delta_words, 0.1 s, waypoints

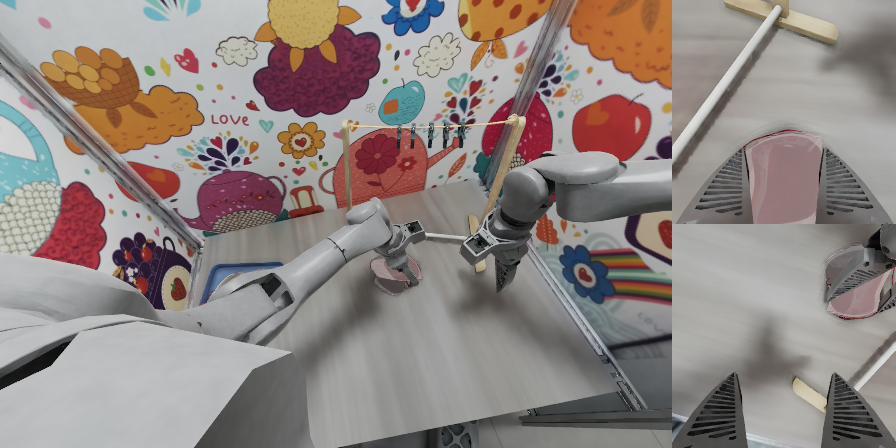R 286 688 325, 2 100 3, -45 -2 89, 118. L 117 800 403, 33 94 10, 27 0 -96, 98. Base. Head 15 55. Camera 818, -11 80 59, 99 14 0

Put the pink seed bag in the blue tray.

R left 1 down 1 tipaway 0 open 2 L up 20 tipnear 1 close 8 B500500500 E500498
